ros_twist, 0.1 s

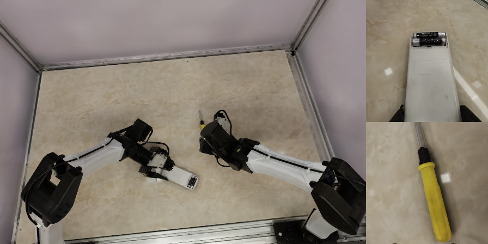R 329 -111 53, 51 26 -82, -16 -91 -38, 39. L 242 40 18, -40 -69 -60, -87 49 1, 53. Camera 53 -12 896, 39 -2 -92, -9 -100 -2

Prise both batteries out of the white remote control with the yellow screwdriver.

right_twist: {linear: {x: -0.090, y: 0.035, z: 0.017}, angular: {x: -0.06, y: 0.71, z: -0.07}}
right_gripper: {position: 0.040}
left_twist: {linear: {x: 0.000, y: 0.000, z: 0.000}, angular: {x: 0.00, y: 0.00, z: 0.00}}
left_gripper: {position: 0.040}
